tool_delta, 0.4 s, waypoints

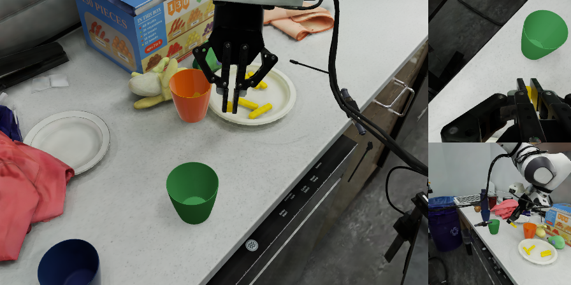R 25 486 491, -9 80 -60, -100 -8 5, 11. Camera 612, 0 76 65, 100 0 0

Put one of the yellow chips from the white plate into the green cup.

R574542513487529526489
